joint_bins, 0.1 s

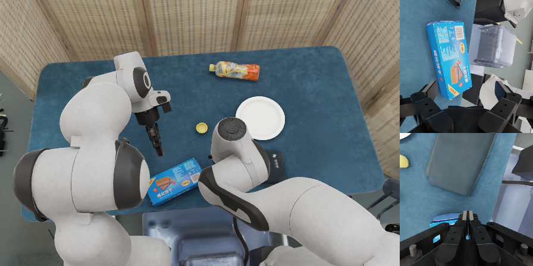R joints 19 -19 20 -158 10 140 55, 295 -14 165, 0 0 -100, -93 -36 0, 1. L joints 1 6 0 -129 -15 94 34, 353 198 181, -62 -28 -73, -69 -23 68, 85. Camera -16 55 1151, 41 1 -91, 4 -100 1

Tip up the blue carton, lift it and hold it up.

128 132 129 130 127 131 130 1 128 133 128 131 127 127 128 255
